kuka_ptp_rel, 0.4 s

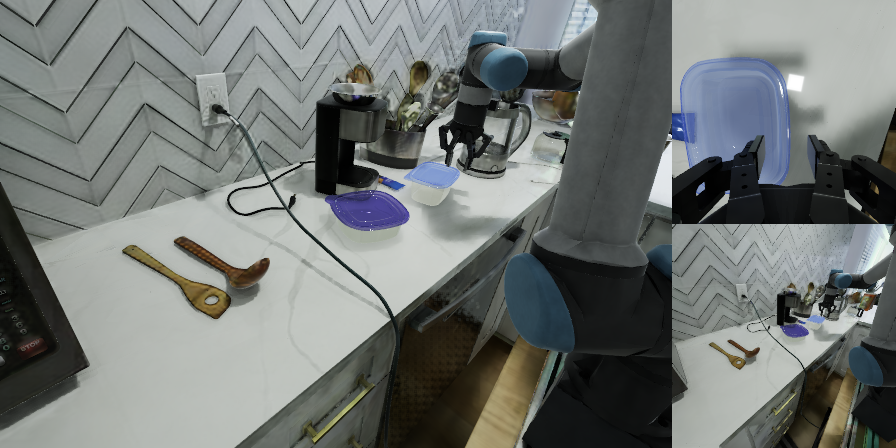R joints -227 -73 104 -121 -90 32, 479 -315 122, 0 0 -100, -98 -20 0, 38. Camera 86 547 477, 58 -61 -54, -70 -71 5

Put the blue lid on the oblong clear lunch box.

PTP_REL {A1 -0.01, A2 -1.34, A3 -2.17, A4 3.86, A5 -0.02, A6 0.00}
GRIP(44.7)
